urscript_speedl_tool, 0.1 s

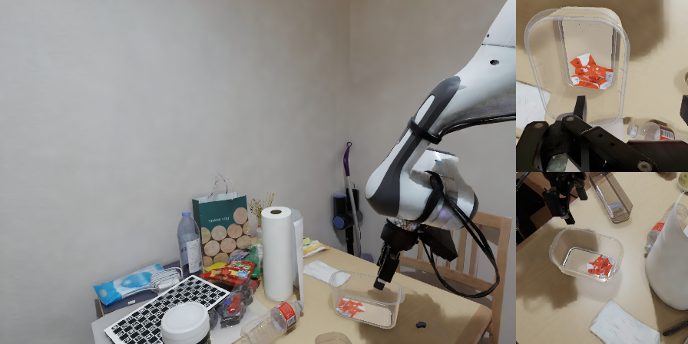R 291 384 630, -22 94 24, -47 11 -87, 88. Camera 543, -1 15 99, 100 5 0

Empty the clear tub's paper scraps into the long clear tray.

speedl(in_tool([0.026, 0.008, 0.128, -0.06, 0.03, 0.02]), a=5)
rq_move(52)
